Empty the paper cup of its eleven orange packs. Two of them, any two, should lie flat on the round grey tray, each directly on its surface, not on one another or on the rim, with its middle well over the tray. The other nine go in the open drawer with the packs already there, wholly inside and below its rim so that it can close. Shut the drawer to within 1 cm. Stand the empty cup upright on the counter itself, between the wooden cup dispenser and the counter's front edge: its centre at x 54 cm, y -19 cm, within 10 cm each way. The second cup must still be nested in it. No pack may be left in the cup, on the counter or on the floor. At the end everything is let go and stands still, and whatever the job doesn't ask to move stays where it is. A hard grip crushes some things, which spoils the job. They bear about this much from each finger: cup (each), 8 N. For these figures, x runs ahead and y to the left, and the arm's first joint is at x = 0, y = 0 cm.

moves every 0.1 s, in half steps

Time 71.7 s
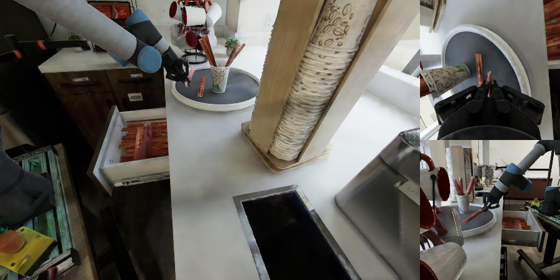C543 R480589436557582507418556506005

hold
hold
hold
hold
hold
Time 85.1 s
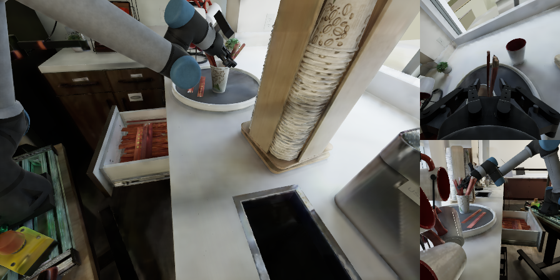C543 R527560430561557555536541416047

R505500506
R506502508
R505500506
R503500507
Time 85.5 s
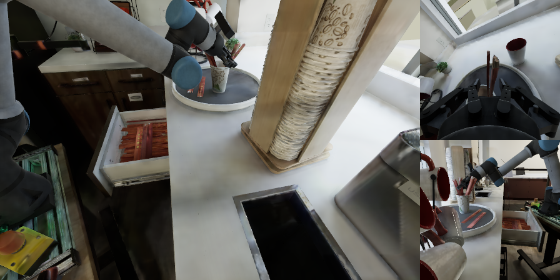C543 R527560431561557555536541416047

R502498505
R500498504
R500498504
R499496503
R499496503
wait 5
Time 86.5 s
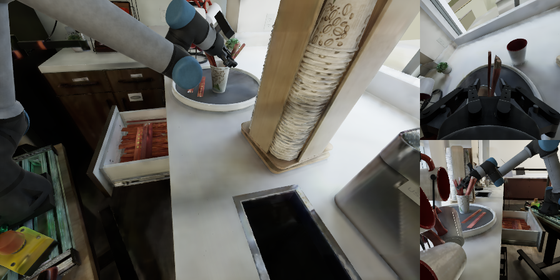C543 R527560431562557555537541416047

R502498499502500499460
R502498499502500499460
R502498499502500499460
hold
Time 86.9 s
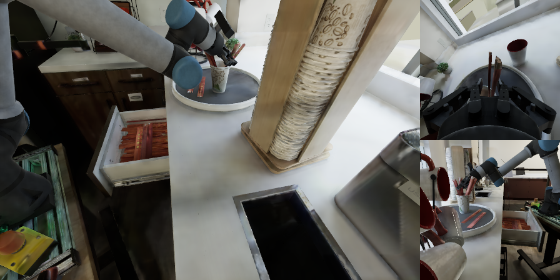C543 R527560432562556555537541417028

R501502497500500500465
R501502497500500500480
R501502497498500501493
R499502498498500501493
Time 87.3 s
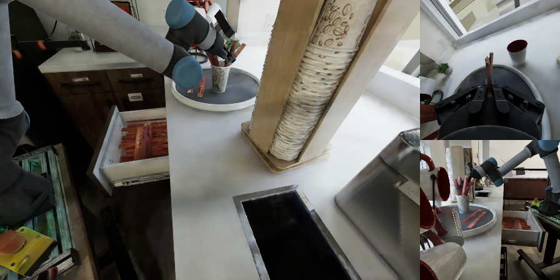C543 R528559431562556555537541417005

R503494497498500501495
R506486495498500501495
R509480491500500500495
R511472491
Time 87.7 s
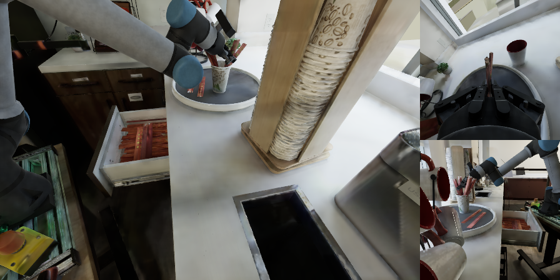C543 R528559431562556555537541417005

R513466490
R513460490
R509466491
R506472495
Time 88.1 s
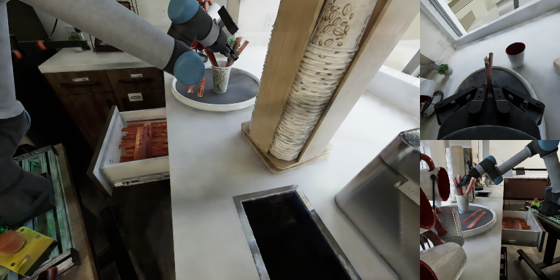C543 R530557430562557555537541417005

R503478497
R502482499
R500484500
R498484501
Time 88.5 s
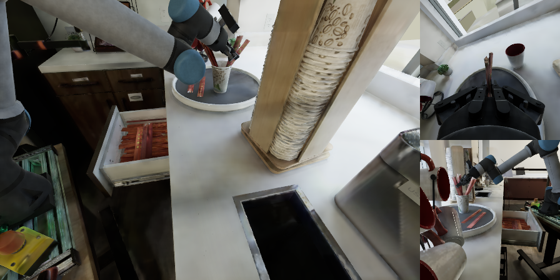C543 R530556429562556555537541417005

R498486501
R498490501
R498494501
hold
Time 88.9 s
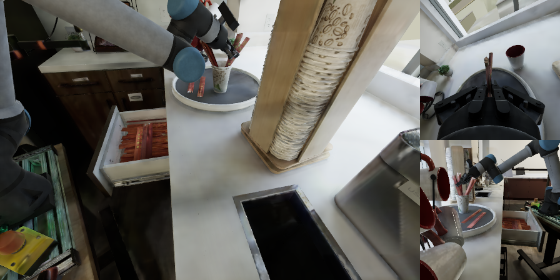C543 R530554429562556555537541417005

hold
hold
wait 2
R505490498
R517454490
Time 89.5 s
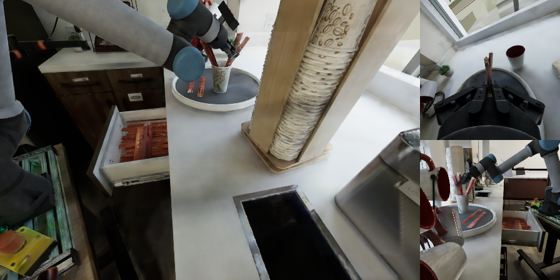C543 R530553429562556555537541417005

R534402478
R547340463
R552286446
R545244429
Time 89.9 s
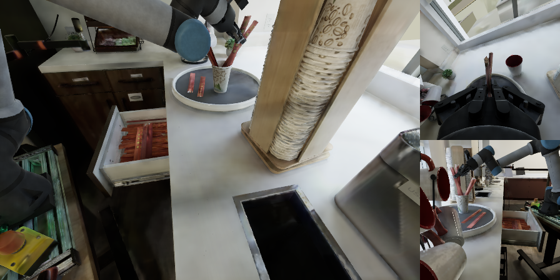C543 R535537426562556555537541417005

R530292440
R516282434
R503288433
R492298433
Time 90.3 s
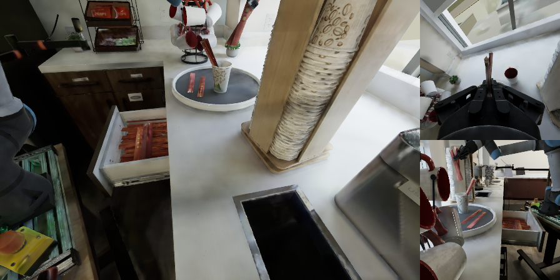C543 R538514419562556555537541417005

R490332443
R490384458
R493430475
R495462485
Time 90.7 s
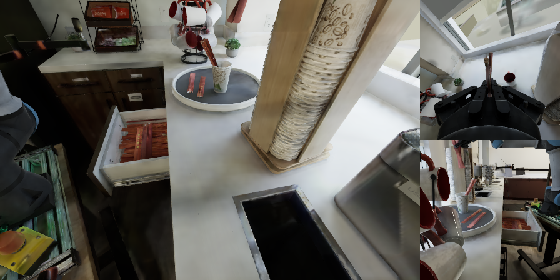C543 R537494413562556555537541417005

R499482492
R499490494
R500494496
R501496497
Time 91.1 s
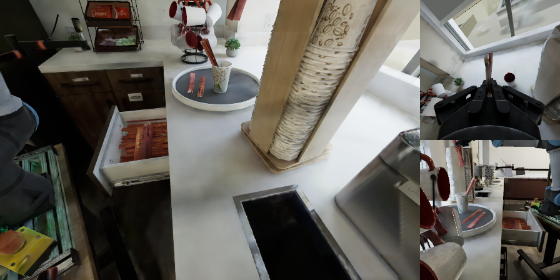C543 R536493412562556555537541417005

hold
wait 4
R497506499500502504495
R489518494503504512495
R472538486506512524495
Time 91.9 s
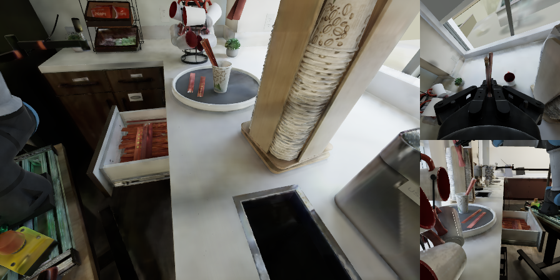C543 R536493412561557555536542417005

R453560477509520540495
R428586467513528553495
R404610458516538570495
R380632447516548580495
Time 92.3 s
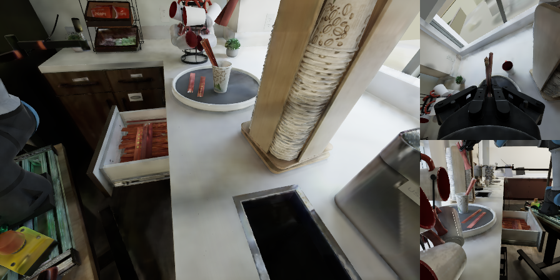C543 R530500409556564553521550416005

R356650438515558592495
R330664430514566599495
R308672424510574605495
R346636440506558583495
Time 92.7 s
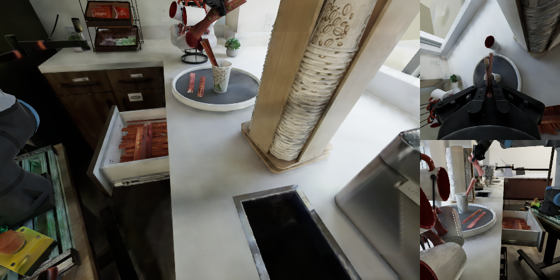C543 R513517402540579546480556420005

R331636436502562582495
R314638432498566584495
R288646424495574590495
R328618439493560573495
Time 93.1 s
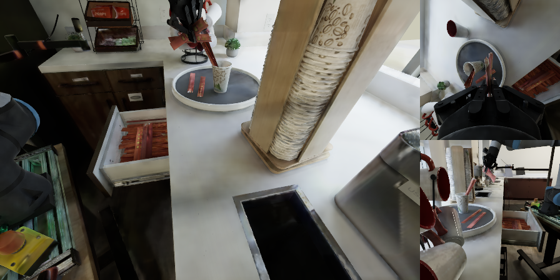C543 R492533394521590539442543431005

R316618436490564575495
R309614437485564575495
R296614432482568576495
R290610432479568575495
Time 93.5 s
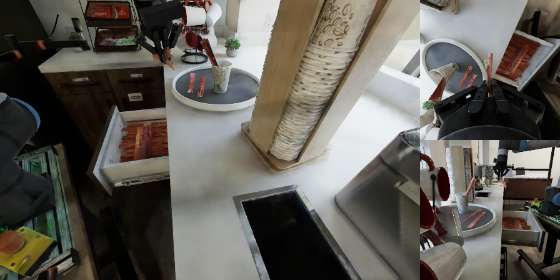C543 R466549385498595531413514453005

R298600435477564570495
R319586443477556561495
R350570454479546551495
R390552464484532538495
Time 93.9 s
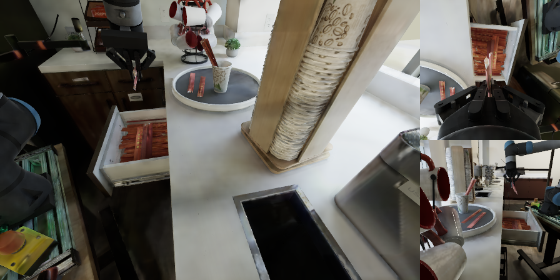C543 R444559379480595525404487475005

R428534477489520525495
R459522486493512514495
R476514491495506509495
R487510495
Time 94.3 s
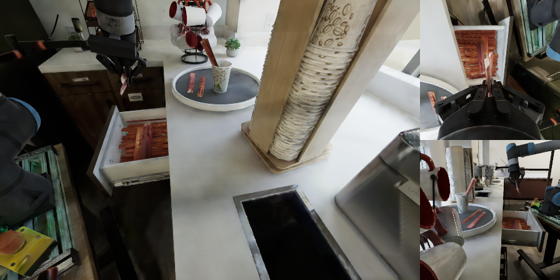C543 R438562377475594524404479482005

R492508497
R495506498
R495506498
R497504499
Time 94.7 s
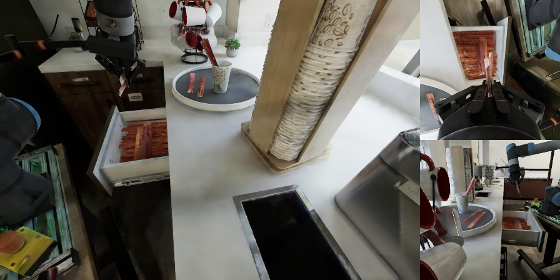C543 R437562376474594523404478483005

R497504499
hold
R503512501
R508538503
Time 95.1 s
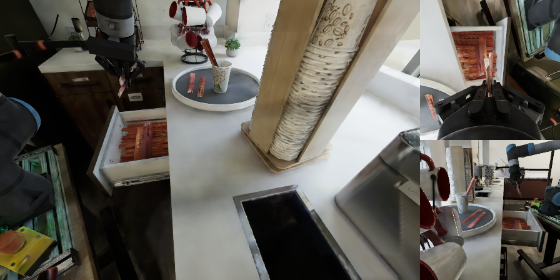C543 R437563376473594523404477483005

R512578503
R512624503
R508668503
R496702500
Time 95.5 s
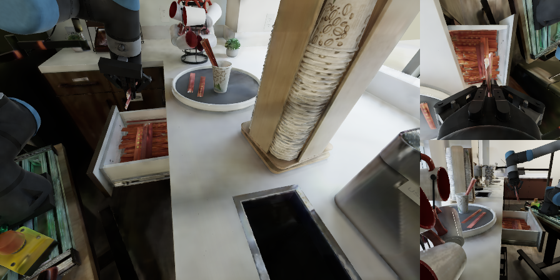C543 R438576377473594523404477483005

R479724496
R458730490
R437722487
R422702482
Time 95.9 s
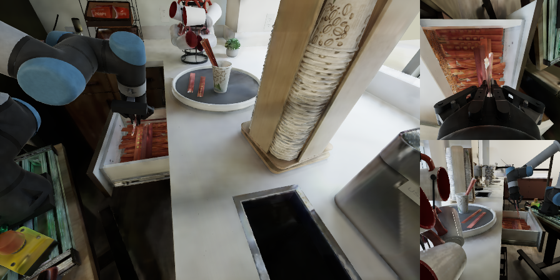C543 R435600376473594523404477483005

R415674481
R420638483
R437598487
R458562490
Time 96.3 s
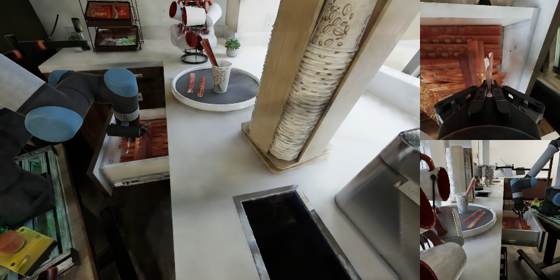C543 R425621374473594523404477483005

R476534495
R488516499
R497508499
hold
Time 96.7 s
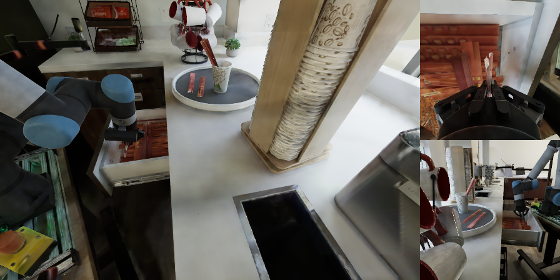C543 R422625373473594523404477483005

hold
hold
hold
hold
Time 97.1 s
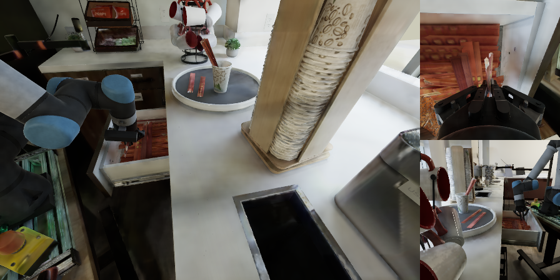C543 R422625373473594523404477483005

hold
R500498500500500500537
R500498500500500500537
R500498500500500500537
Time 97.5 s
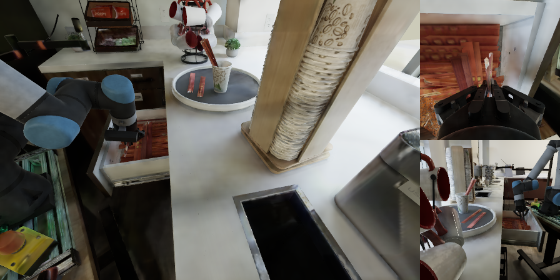C543 R422625373473594523404477483005

R500498500499500498537
R501498502501500497528
R503498501501500497513
hold
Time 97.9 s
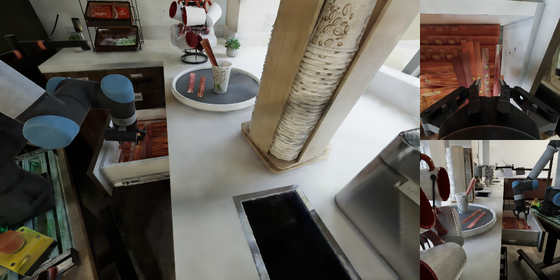C543 R422625373474594523404478483042

hold
hold
hold
hold
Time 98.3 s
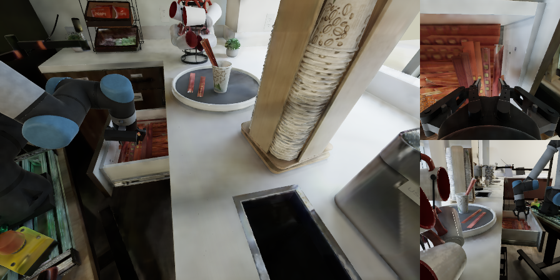C543 R423625373475594523404478483043

hold
hold
hold
hold
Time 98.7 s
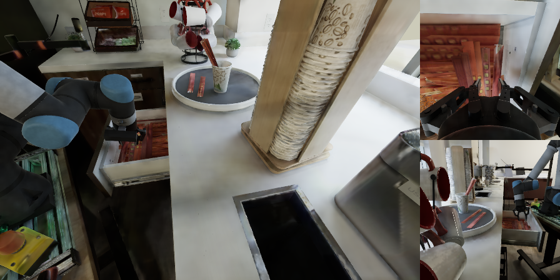C543 R422625373475594523404478482043

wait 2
R502490499
R507460501
R512418501
R512376503
R507346501
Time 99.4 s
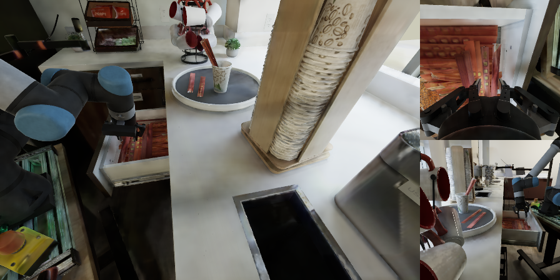C543 R423619373474594523404478483043

R497338499
R493360499
R491400500
R495438498
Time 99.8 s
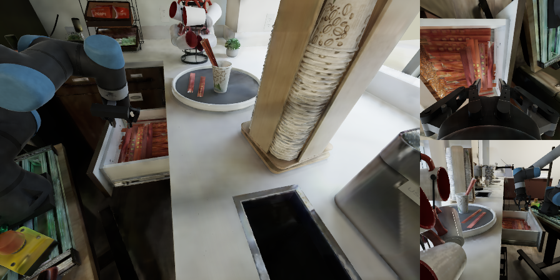C543 R422601373474594523404478483043

R497466499
R500482500
R503490501
R503492501
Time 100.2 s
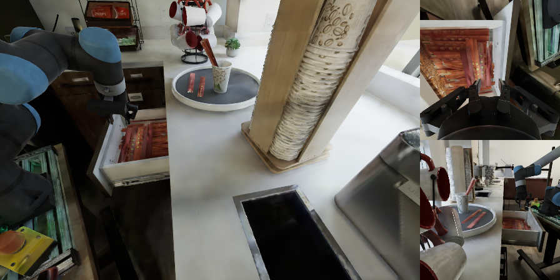C543 R422598373474594523404478483043

R503494501
R503496501
hold
hold
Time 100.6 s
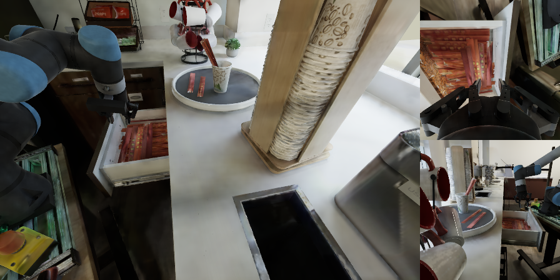C543 R422597373474594523404478483043

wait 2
R503498503
R519488507502496499500
R540472515504492498500
R564452526509486496500
R592430538513478494500
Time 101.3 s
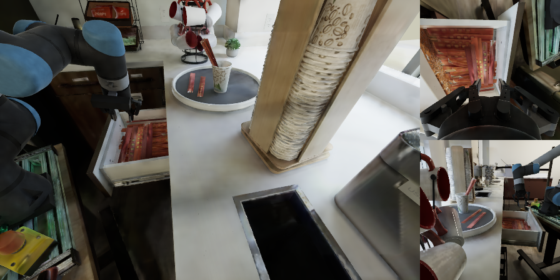C543 R425595374475594524404479480043

R619410550516472493500
R641392559519468489500
R658376569522462486500
R672362576526458484500
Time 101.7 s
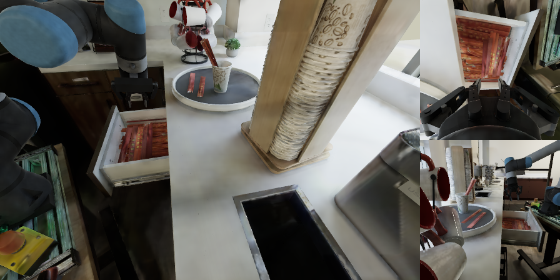C543 R443581381476593528407486466043

R682352583527456481500
R686346587529452481500
R687342589530452478500
R685342590530450478500
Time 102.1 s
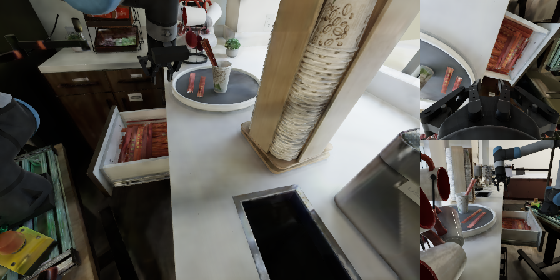C543 R465563392478591534415499448043

R679346591529450476500
R669350588529450476500
R658358587529450476500
R644366582529452476500
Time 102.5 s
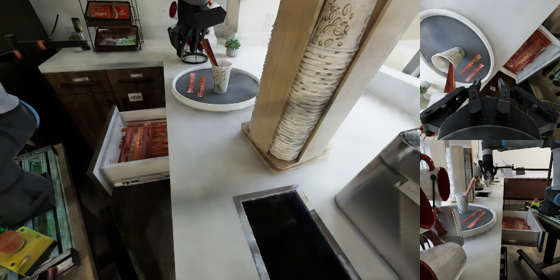C543 R486544402479589541428514432043

R631378577527454477500
R615390571524458476500
R599404563523462479500
R582420555520466480500
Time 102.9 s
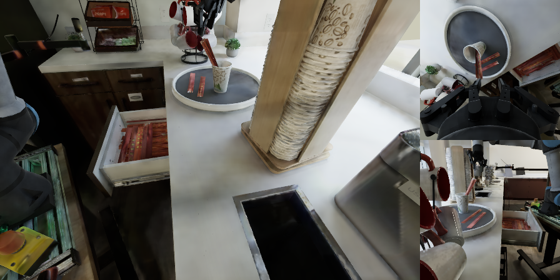C543 R501529411480586546444529423043

R567434547517470484500
R552450538514476487500
R536466527509484491500
R523482518506490495500
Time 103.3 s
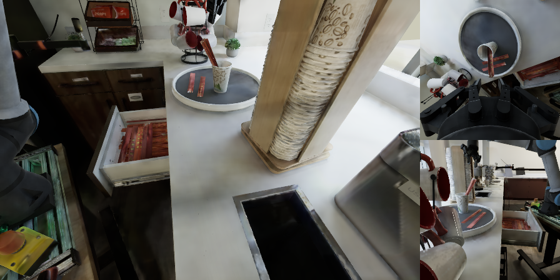C543 R508522416481585550454537419043

R513492509503494497500
R507500506
R503504503
R503506503
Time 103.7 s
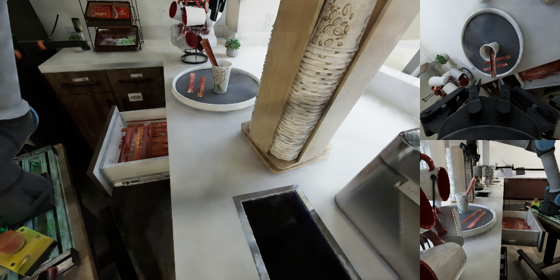C543 R509521417481584550456538419043

R503506501
R503504501
hold
hold
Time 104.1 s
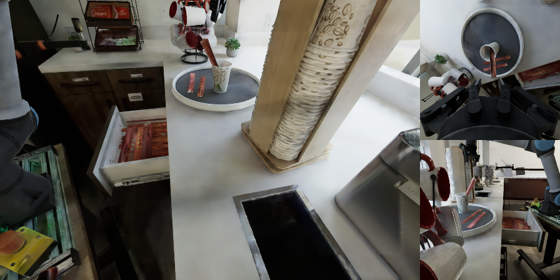C543 R509521417480584550456538419043

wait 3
R498518510501500502500
R494568536504500505500
R484630566506500508500
R467688592508500514500
R450712599509500516500
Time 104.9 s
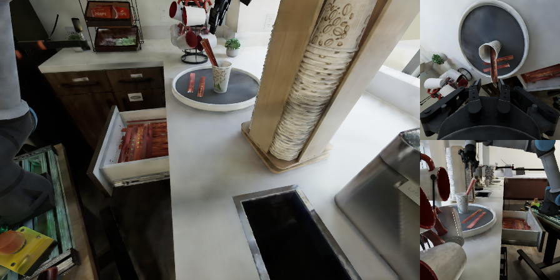C543 R508534424478583552455538419043

R448690585508500514500
R456638559507500510500
R470586535505500506500
R482548519
